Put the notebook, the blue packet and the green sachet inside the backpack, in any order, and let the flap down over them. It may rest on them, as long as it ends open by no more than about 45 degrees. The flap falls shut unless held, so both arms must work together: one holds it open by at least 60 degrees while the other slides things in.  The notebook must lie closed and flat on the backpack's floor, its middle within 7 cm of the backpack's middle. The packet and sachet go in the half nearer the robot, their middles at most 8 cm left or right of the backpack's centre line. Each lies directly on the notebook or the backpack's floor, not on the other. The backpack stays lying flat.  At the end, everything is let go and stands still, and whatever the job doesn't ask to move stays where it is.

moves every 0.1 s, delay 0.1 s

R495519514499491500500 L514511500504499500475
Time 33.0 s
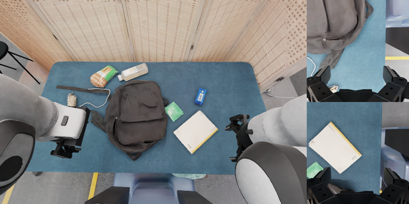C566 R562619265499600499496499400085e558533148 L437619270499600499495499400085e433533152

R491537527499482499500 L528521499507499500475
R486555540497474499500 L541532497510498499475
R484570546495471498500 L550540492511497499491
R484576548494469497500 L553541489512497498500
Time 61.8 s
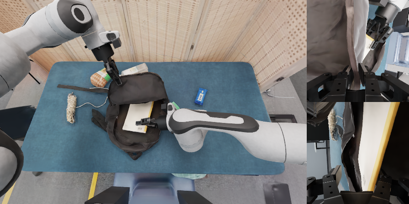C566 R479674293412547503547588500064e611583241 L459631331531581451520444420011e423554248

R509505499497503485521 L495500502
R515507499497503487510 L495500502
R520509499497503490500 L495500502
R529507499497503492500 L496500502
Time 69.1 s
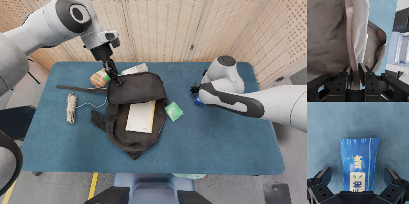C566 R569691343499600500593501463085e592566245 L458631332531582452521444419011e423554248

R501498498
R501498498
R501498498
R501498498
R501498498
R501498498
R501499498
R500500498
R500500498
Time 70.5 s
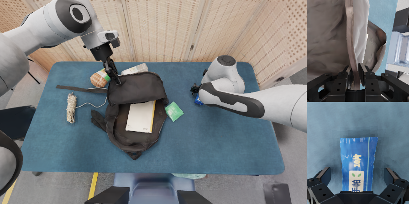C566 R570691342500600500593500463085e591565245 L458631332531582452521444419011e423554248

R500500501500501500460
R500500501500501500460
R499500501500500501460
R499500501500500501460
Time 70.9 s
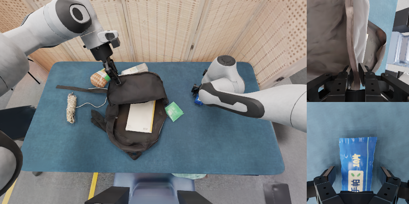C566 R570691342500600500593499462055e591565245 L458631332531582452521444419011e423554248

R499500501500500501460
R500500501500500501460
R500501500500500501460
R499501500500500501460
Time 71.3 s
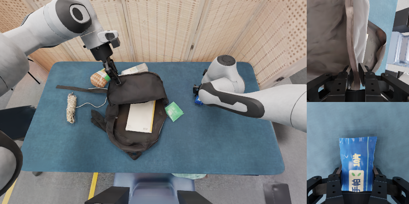C566 R570691342501600500593499462040e591565245 L458631332531582452521444419011e423554248

R499501500500500501460
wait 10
R497476499
R496452498
R483444484500495500490
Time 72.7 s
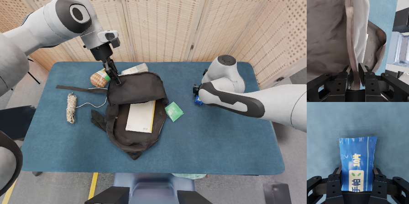C566 R568688343498600500592502462040e591563243 L458631332531582452521444419011e423554248

R473442468500491498490
R458454449499487496490e487451462
R449467435498485496490e484453462
R445476429498484496490
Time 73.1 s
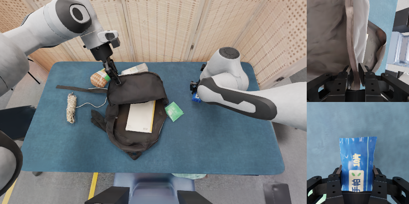C566 R558675338496600501595504469040e589555238 L458631332531582452521444419011e423554248

R447481429499484495490
R449482433501484495490
R449481435501485496490
R449481440502486496490e472467465
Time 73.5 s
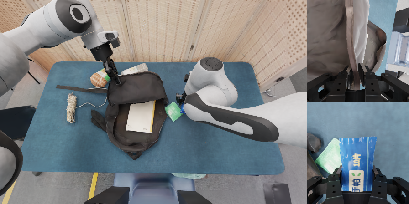C566 R536670316496600498599504487040e584544228 L458631332531582452521444419011e423554248

R449481444502486496490e473472468
R446485453502488496490
R443488461502491496490
R438493471502494496490
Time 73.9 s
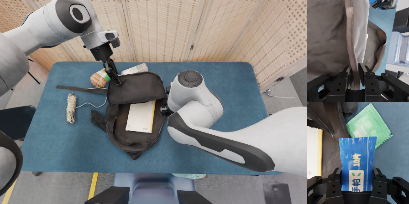C566 R517666300497600498600503502040e577538223 L458631332531582452521444419011e423554248

R432495479502495497490
R426499489502497497490
R422500497502499497490e477520536
R421504506502500497490e480531547
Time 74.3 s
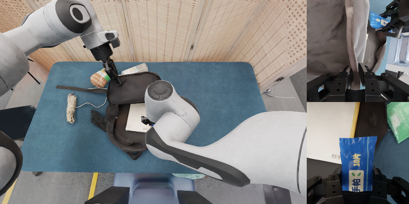C566 R495665292498600499600502508040e570539226 L458631332531582452521444419011e423554248

R420508510
R429520513
R439530514e487557562
R455541514e493560559
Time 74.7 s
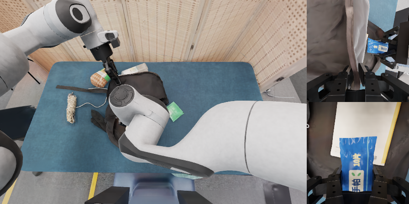C566 R473666291499600501600501509040e563547237 L458631332531582452521444419011e423554248

R465548513
R476549513499503500490
R483546512e508565544
R488537512e509556534
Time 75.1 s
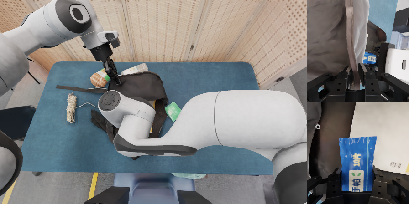C566 R465679291499600499600501509040e562560249 L457631332531582452521444420011e423554248

R491528511
R493515511
R496506512502502499490e503521510
R498500512503502498490e502513506
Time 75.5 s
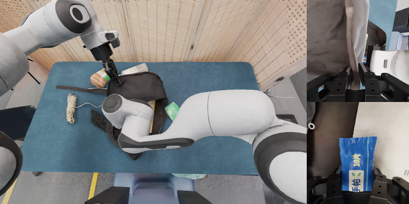C566 R463686291498600497600502508040e564570255 L457631332531582452521444420011e423554248

R499500511503502498490
R500501510503502498490
R500501510503502498490
R500501508
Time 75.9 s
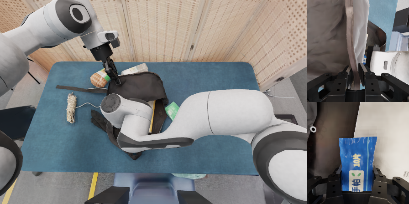C566 R463685293499600499600501507040e564571256 L457631332531582452521444420011e423554248

R499501505
R499501502
hold
hold
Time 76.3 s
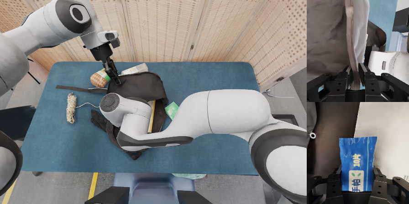C566 R463686294500600500600500506040e564573256 L457631332531582452521444420011e423554248

hold
hold
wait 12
R502500500500500499520
R502500500500500499520
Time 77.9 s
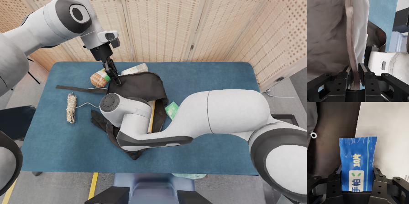C566 R462686294500600500600501506040e564573257 L457631332531582452521444420011e423554248

R501500500500500500520
R501499500500500500515
hold
hold
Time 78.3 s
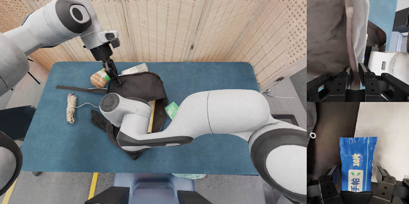C566 R463686294500600500600500506060e564573257 L457631332531582452521444420011e423554248

hold
hold
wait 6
R499481499
R499462499
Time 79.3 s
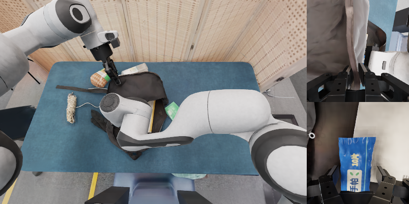C566 R463686294500600500600500506060e565572256 L457631332531582452521444420011e423554248

R504447500500501500500e520486491
R511439500500501499500e526484488
R528447500500506499500
R542459499499512500500
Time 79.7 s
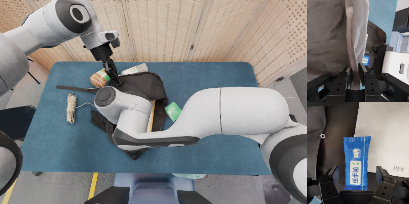C566 R463672295500600501600500504060e569568254 L457631332531582452521444420011e423554248

R563475500499519500500
R578484499499524499500
R586489499499527500500e561480461
R586490499500529501500e559481457
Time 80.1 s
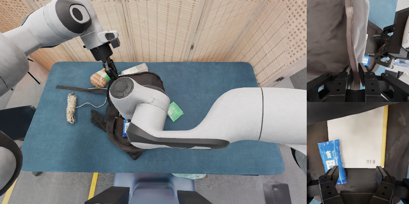C566 R485664296501600500598499482060e585562245 L457631332531582452521444420011e423554248

R576491501500531502500
R567491503501533502500
R554492507501535501500
R545491511502537501500
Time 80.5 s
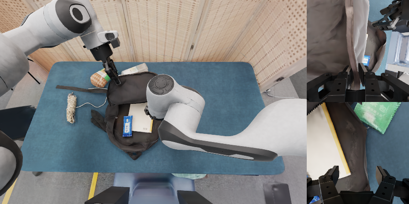C566 R509664297500600498587499451060e599558234 L457631332531582452521444420011e423554248

R533492515502540500500
R526492519502542500500
R516495523502544500500
R510497527502546499500
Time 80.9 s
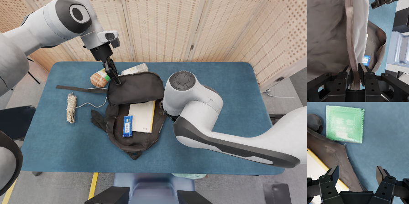C566 R519664300500600498563499422060e602555229 L457631332531582452521444420011e423554248

R505498532502548499500
R501498536502549499500
R497498539502549499500
R496498540502549499500
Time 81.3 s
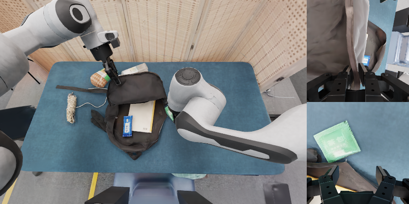C566 R523665305500600498518498402060e598552229 L457631332531582452521444420011e423554248

R496498539502548499500
R497498539502548500500
R497498538502549500500
R497499537501549500500
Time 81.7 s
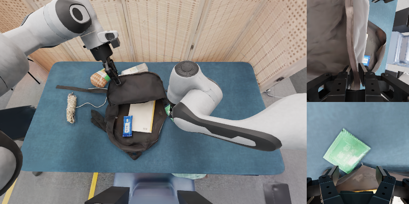C566 R524667315500600499461499408060e592552233 L457631332531582452521444420011e423554248

R497502535501547500500
R496505534501545500500
R494519527501532500500
R493531520501520500500
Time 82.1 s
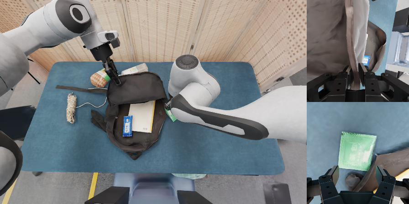C566 R525669321501600499427500432060e587552236 L457631332531582452521444420011e423554248

R491527514501510501500
R489519512501505502500e500518517
R489511511e504517513
R489506512
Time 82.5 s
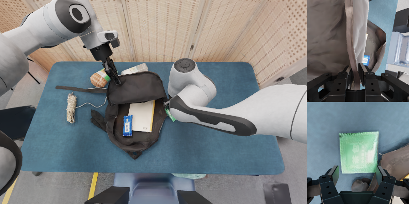C566 R525675322502600499418501442060e585554239 L457631332532582452521444420011e423554248

R490505513
R490505512
R489505510
R490505506
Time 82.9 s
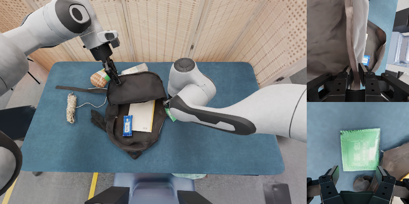C566 R525675324502600500418502442060e585555240 L457631332532582452521444420011e423554248

R491504503
R493503501
R495501500
R496500499
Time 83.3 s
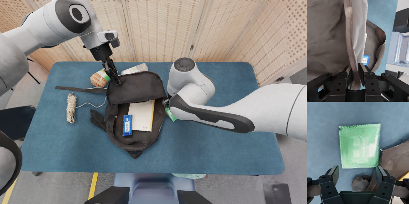C566 R524676326500600500418500442060e586557241 L457631332532582452521444420011e423554248

R496500499
R496500499
R497502496506499504468
R499504493512498509468
R501506489517498513468
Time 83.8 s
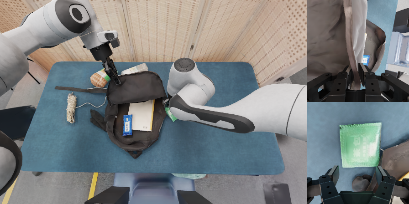C566 R523676327497600505419501441045e588557241 L457631332532582452521444420011e423554248

R506507481519498515483
R510512478516498513500
R512516478513498510500
R509521485508499505500e487491499 L498501501
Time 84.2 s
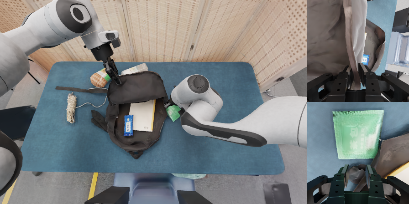C566 R522680326480595524420499439028e592558239 L458631331531582451520444419011e423554248

R504523492504500501500e478495508 L497501501
R501521497 L497501501
R500515502501500496500 L497501501
R501509505501500497500 L497501501
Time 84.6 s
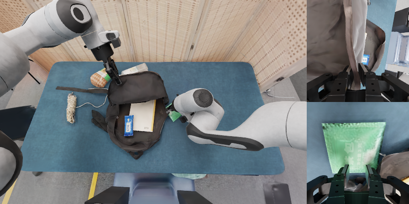C566 R522688324477594526421498439028e591559241 L458631331531581451520444420011e423554248

R503510504e480497507 L497501501
R512511494e482492502
R520510486500501498500
R527510477498502497500
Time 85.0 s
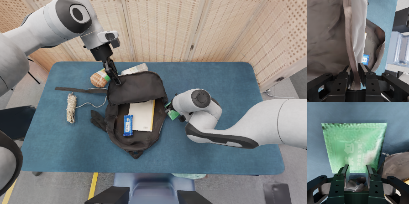C566 R521688326476593529421499438028e588559242 L458631331531582451521444420011e423554248

R534508470497503496500
R545507456495504494500
R556507444493505492500
R567507434491505490500
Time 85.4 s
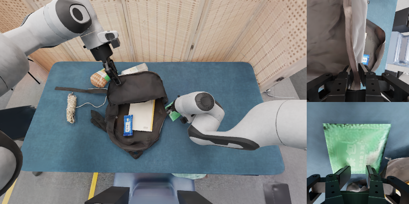C566 R524689323475592530420498440028e587557240 L457631331531582451521444420011e423554248

R574508427489505490500
R576508423488505489500
R574508422487504490500e499463457
R571509421487504490500e496465457
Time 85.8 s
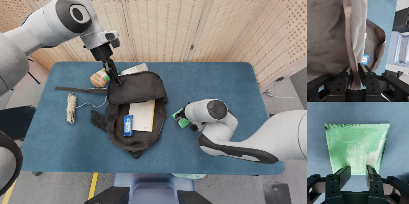C566 R538689313480594527418499443028e590551234 L457631331531582451521444420011e423554248

R569509420486504489500
R568508418486505489500
R568509417486505490500
R568509415485505490500
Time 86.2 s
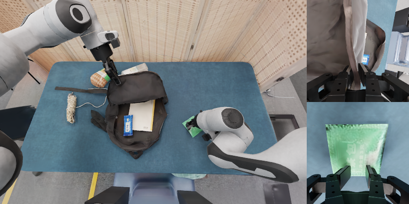C566 R554689299486597521416500446028e591544224 L457631332531582451521444420011e423554248

R567509414485506490500
R565509413484506491500
R564509412484506491500
R562509410483506491500
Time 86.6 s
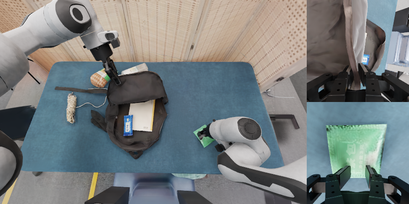C566 R569689285492599515413500451028e592539215 L457631332531582451521444420011e423554248

R561508409483506491500
R558508408485507493500
R556506408487507494500e483481463
R549503415490508496500
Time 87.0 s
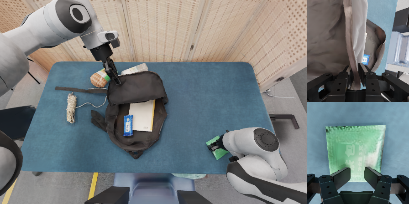C566 R584691268497600506411500455028e592536206 L457631332531582451521444420011e423554248

R544500423493508496500
R536498433495506496500
R529497441496505496500
R523497449497504496500
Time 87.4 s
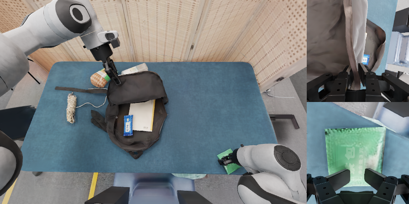C566 R595692254497600503408498462028e592534199 L457631332531582452521444420011e423554248

R519497453497504496500
R514497461497503497500
R510497467497502497500
R507497472497501497500
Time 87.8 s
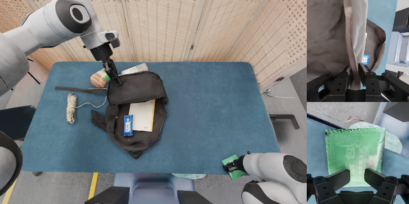C566 R598692249498600503407499464028e591533197 L457631332531582452521444420011e423554248

R506497475497501497500
R505497475497501497500
R505497475497501497500
R505497477497501497500
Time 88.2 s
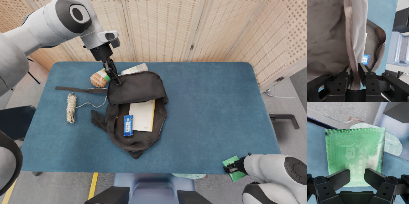C566 R598692247498600502407499464028e589532196 L457631332531582452521444420011e423554248

R505497483498501498500
R505497491
R504497498
R502499502
